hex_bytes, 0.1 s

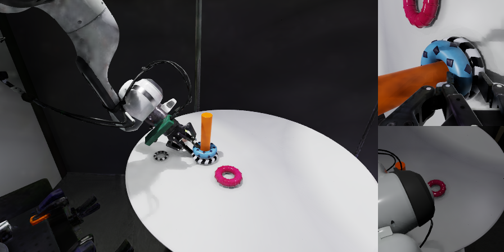R 13 457 650, 71 69 -12, -69 72 11, 37. Camera 500, -1 48 88, 100 1 0

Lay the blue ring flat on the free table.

8037FE7F980080080094F
